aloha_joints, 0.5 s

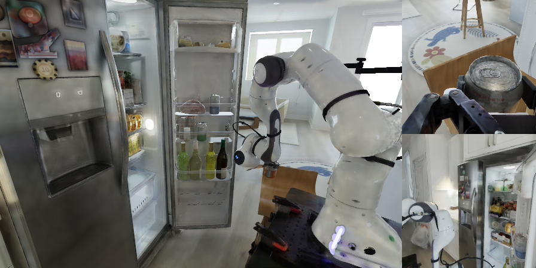R joints -21 49 -15 -118 -100 123 -10, 341 -486 834, -23 -91 -34, -96 26 -5, 67. Camera 73 629 1342, 55 -78 -30, -81 -58 2
[-0.365, 0.860, -0.263, -2.061, -1.740, 2.152, -0.180, 0.76]

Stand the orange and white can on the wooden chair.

[-0.469, 1.015, -0.260, -1.903, -1.646, 2.200, -0.217, 0.55]
